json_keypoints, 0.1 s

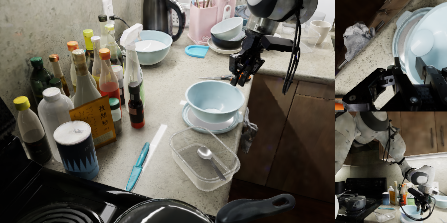R 584 -137 103, 14 26 -95, 48 83 30, 32. Camera 364 658 593, 41 -68 -61, -85 -52 0
{"arm": {"points": [566.8, -168.7, 217.6, 571.8, -158.7, 95.4, 596.6, -116.0, 110.9]}}

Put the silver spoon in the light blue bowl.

{"arm": {"points": [553.7, -145.5, 263.0, 558.3, -137.6, 140.6, 584.3, -95.9, 155.1]}}
